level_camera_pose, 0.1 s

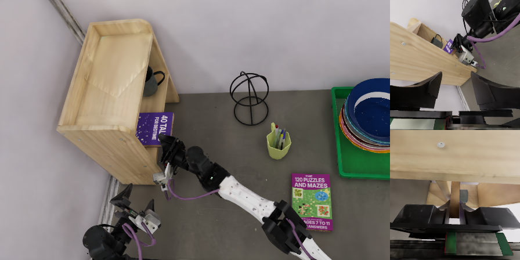R -279 925 471, -88 3 47, -2 -100 1, 20. L -308 848 254, 41 17 90, 60 69 -41, 76. Camera 1154, -15 87 47, 99 17 0
R430731368412503547498400501020 L423712313541517590560569459076

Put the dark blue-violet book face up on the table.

R432726366412503547498400501000 L423712313541518589560569459076
